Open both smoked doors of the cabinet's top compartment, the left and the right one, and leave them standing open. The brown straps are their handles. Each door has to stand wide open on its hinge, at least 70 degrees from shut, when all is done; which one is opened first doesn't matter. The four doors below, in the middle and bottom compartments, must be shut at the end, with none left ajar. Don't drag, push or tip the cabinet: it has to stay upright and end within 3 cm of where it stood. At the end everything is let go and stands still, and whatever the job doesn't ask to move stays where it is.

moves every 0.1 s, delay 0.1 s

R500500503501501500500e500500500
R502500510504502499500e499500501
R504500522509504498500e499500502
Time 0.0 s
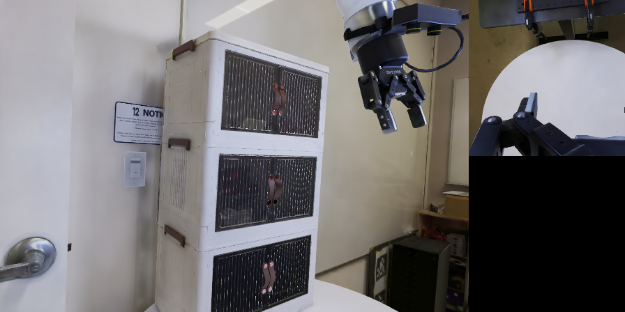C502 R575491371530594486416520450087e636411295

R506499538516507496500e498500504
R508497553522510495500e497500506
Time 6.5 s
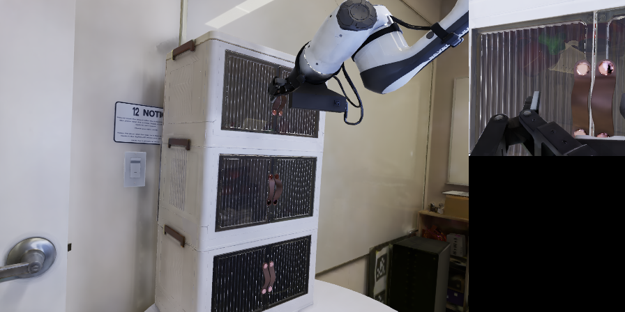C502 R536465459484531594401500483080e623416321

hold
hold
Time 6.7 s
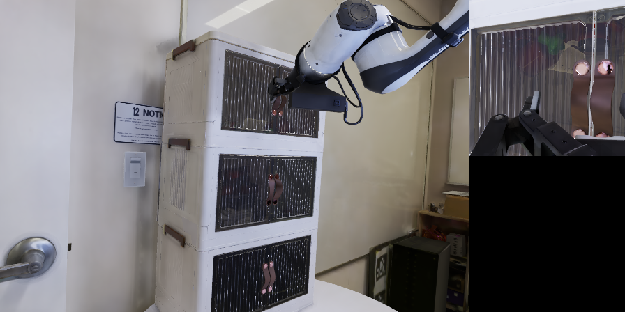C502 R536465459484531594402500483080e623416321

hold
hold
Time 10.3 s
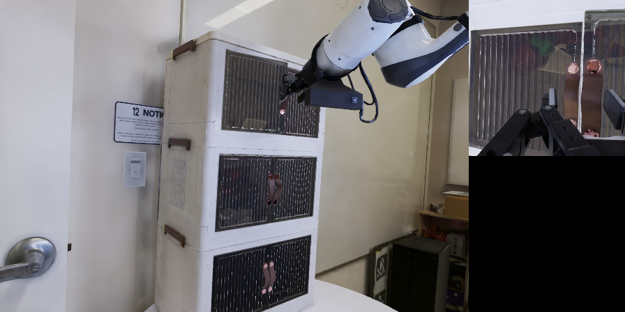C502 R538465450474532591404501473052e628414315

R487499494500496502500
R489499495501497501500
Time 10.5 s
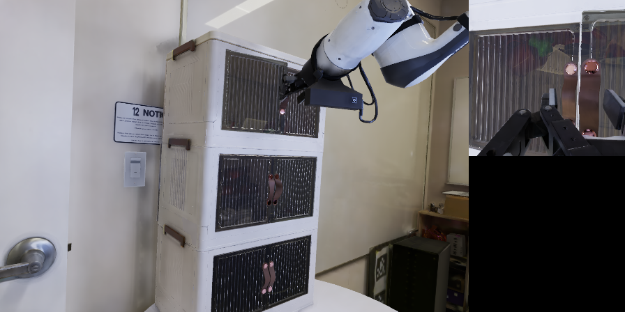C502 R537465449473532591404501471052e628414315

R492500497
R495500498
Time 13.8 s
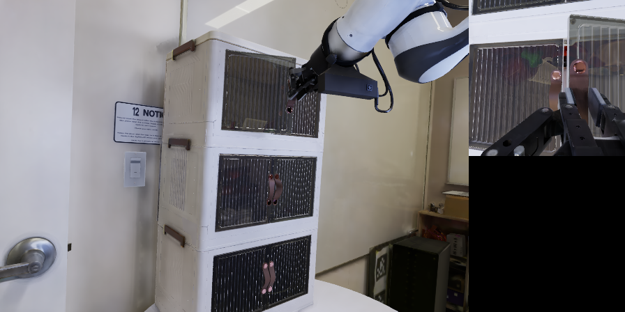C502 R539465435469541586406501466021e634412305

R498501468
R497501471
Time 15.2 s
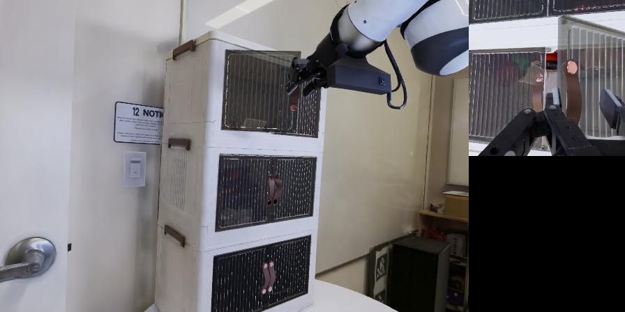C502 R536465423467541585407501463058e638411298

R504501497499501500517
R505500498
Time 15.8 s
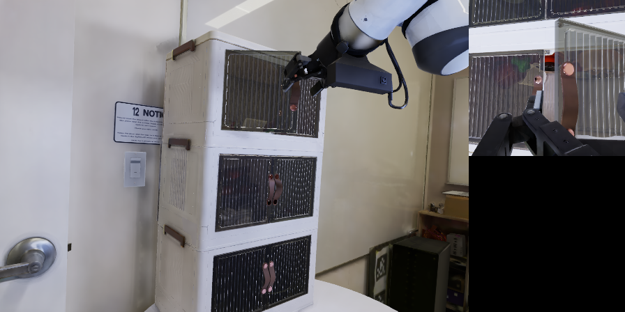C502 R537465421467542585407500464075e639411297

hold
hold
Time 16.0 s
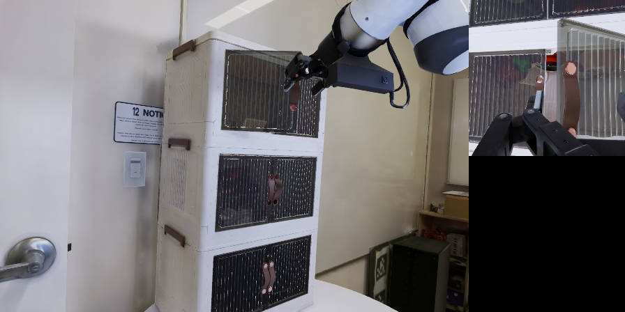C502 R537465422468542585407500464075e639411296

hold
hold
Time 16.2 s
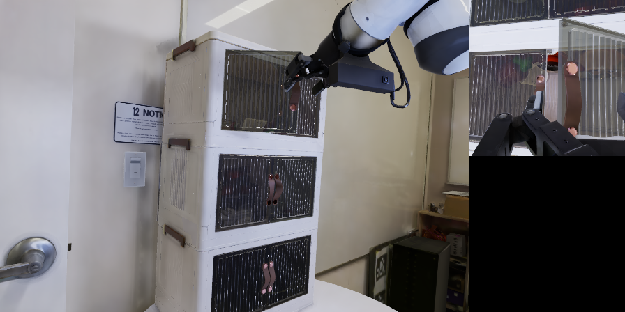C502 R537465422468542585407500464075e639411296

hold
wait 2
R492500514500499500512
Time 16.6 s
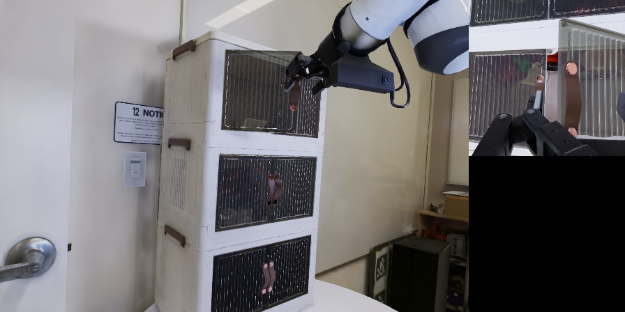C502 R537465422468542585407500464075e639411296

R484500527500497500512
R476500539500496500511
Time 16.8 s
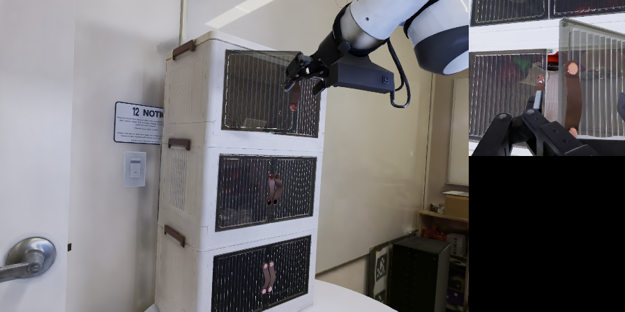C502 R538464423468542585407501465087e639411297

R475502538499496501500
R471505529499494501500
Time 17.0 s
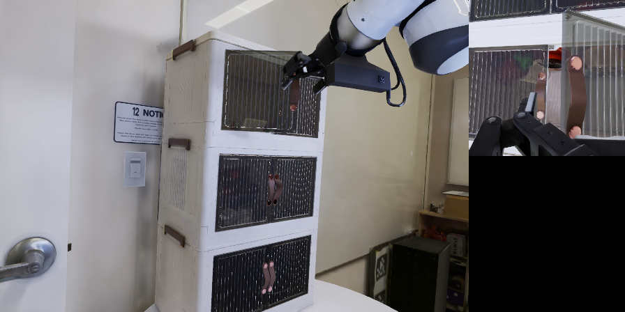C502 R536464427468541585407501464087e636411300

R469506517499492501500
R471503497499492500500
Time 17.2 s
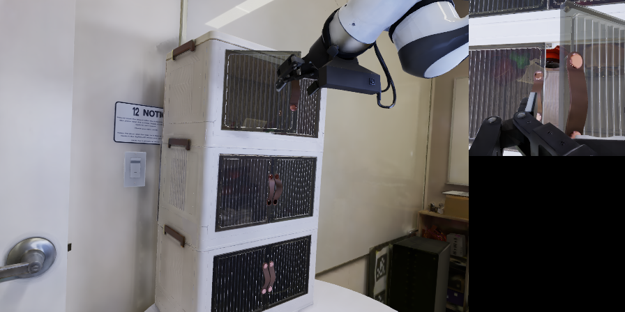C502 R532465429465542584408500462087e634412303

R473501482500493500500
R475500470500494500500
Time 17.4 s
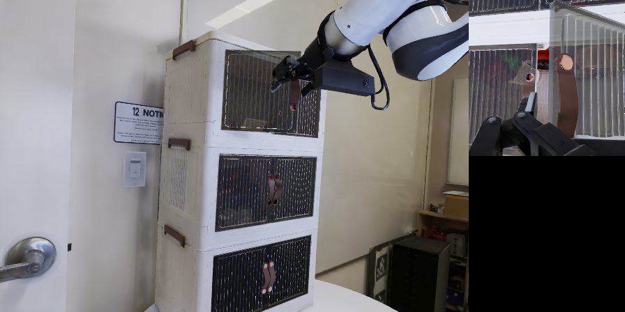C502 R530465428463543583409501459087e633412304

R476500462500494501500
R475500454500494501500
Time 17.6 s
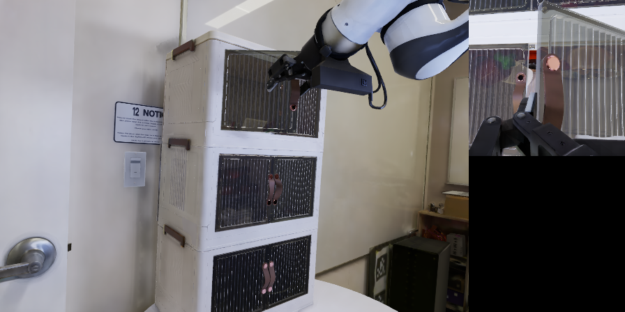C502 R528465425462542582409501458087e634412303

R469500446499493501500
R464499444499493502500
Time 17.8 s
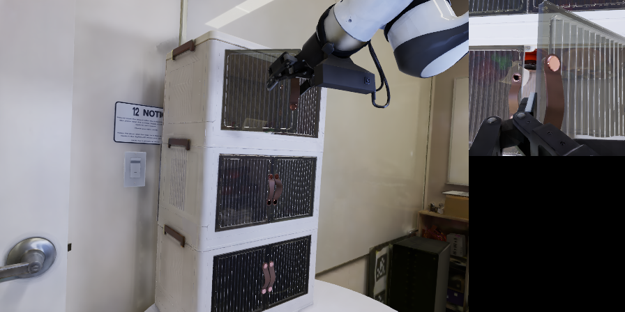C502 R526465419461543582410502456087e635411301

R461499447500493502500
R465500454500495502500
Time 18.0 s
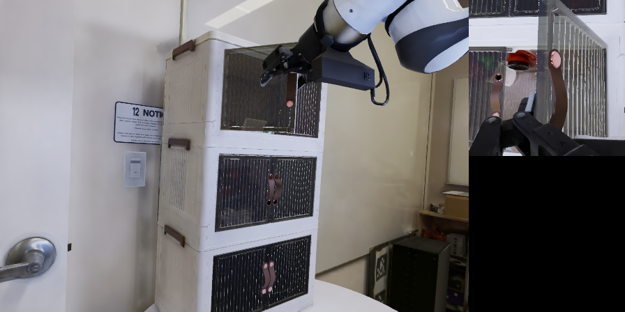C502 R519465410456542579413502451087e635411299

R471501461500496502500
R470501465499496502500
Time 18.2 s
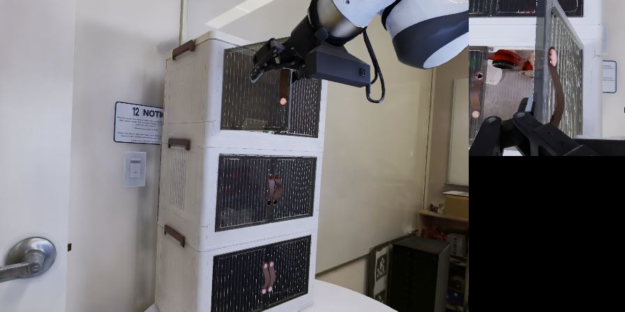C502 R514465404454542578414502449087e635411298

R468501466499496502500
R467500469500497502500
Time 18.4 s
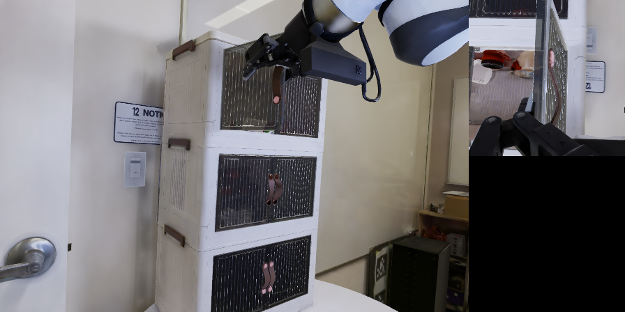C502 R510465399452542577416502447087e635411297

R486500468
R504499468
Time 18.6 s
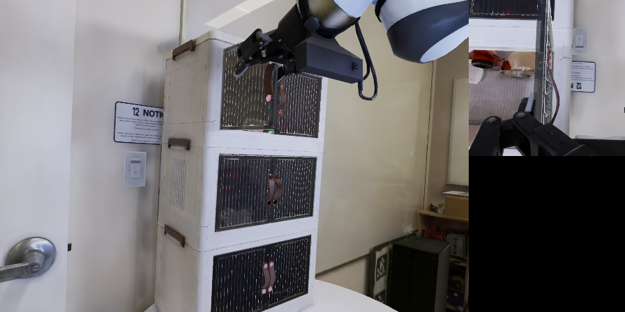C502 R506465394451542577416502445087e635411296

R513499476
R529498477499501503500
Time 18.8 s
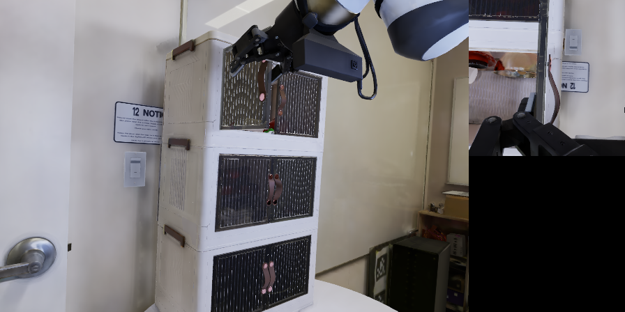C502 R506466390450542576417503444087e636411294

R538497477499501503500
R536498479499501503500
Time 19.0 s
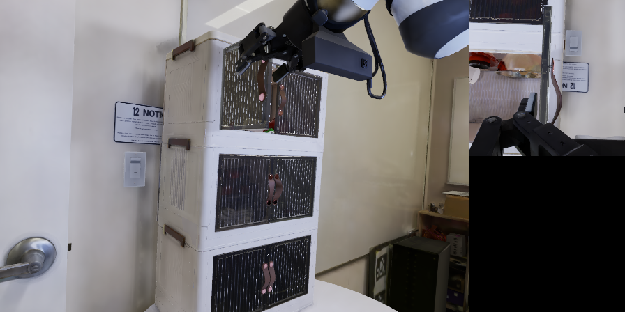C502 R510465388451541577417503445087e640411291

R538498495498501503479
R537499510498500503479
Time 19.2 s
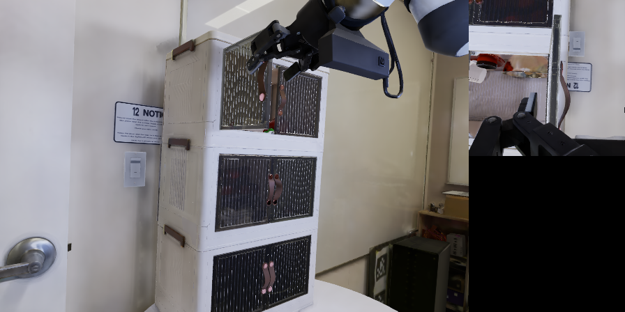C502 R516465386452541577416503446086e643412287

R537499523497499502480
R527500520
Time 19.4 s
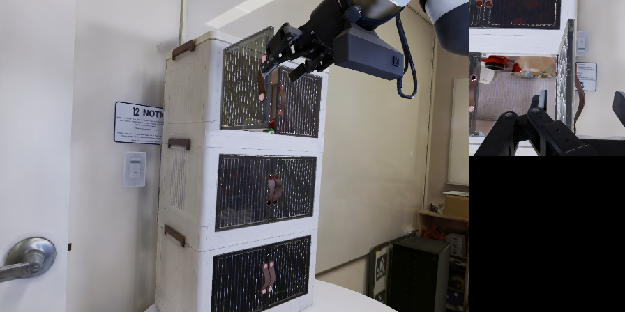C502 R521465389452541577415501447066e646412286

R524500524
R523499527
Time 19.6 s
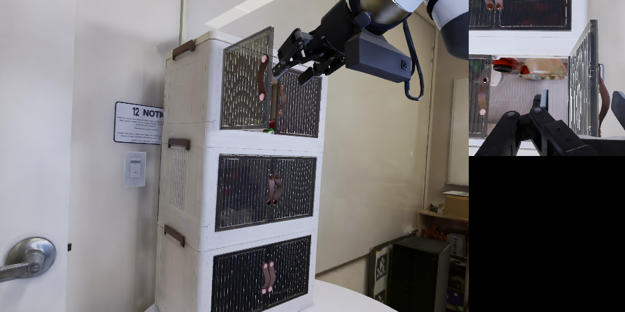C502 R526465393452542577415500447066e647412286

R526499532499498500500
R519499525
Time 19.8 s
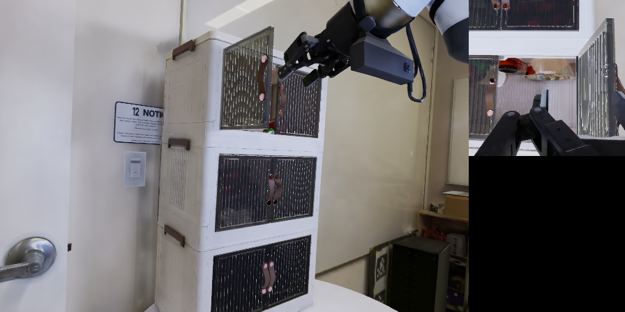C502 R530465397452542577415500447066e647412286

R516500528
R513502532
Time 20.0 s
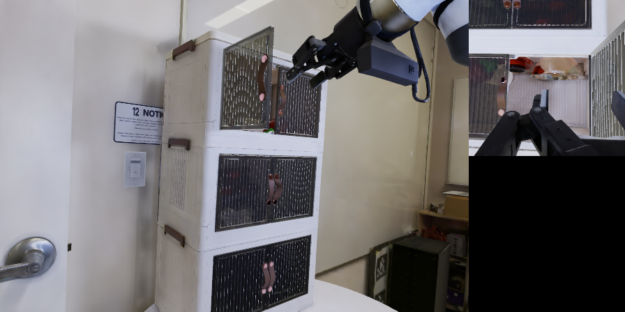C502 R534464401453543577415501448066e648412287

R513502540
R507503534
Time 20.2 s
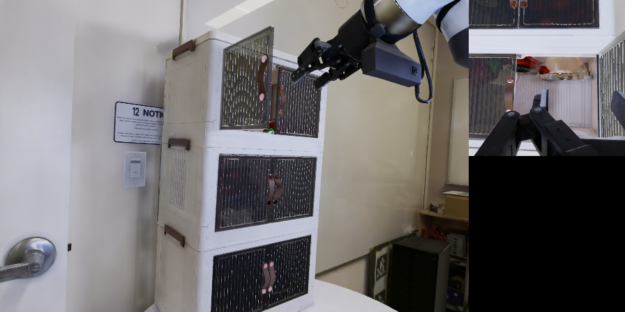C502 R537464405453543577415500448066e647412288

R502502539499498500500
R499502543
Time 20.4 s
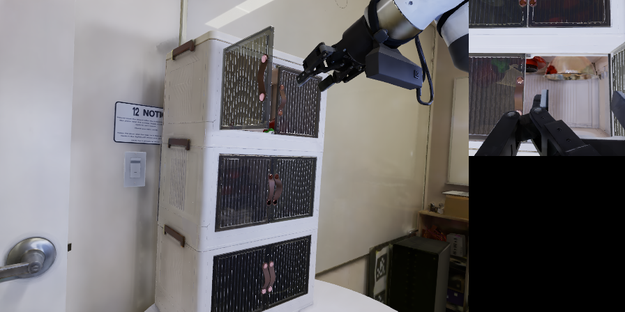C502 R540464410454543577414500449066e646412290

R499502549499497499500
R497502541499497499500
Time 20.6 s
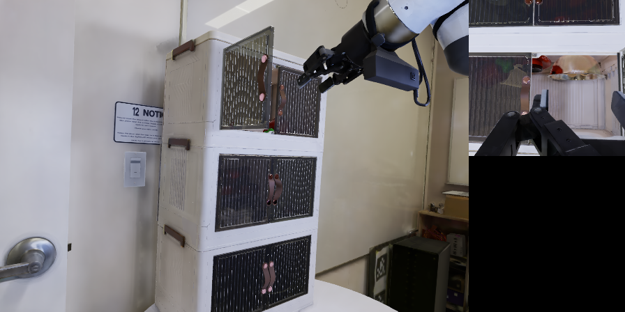C502 R541464415454543578414500449066e645412293

R494503544499497500500
R492503546500497501500
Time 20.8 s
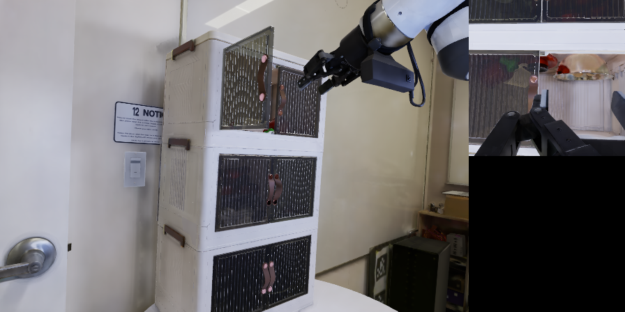C502 R543464420454544577414501449066e643411296

R491502552500497501500
R491503542500497501500
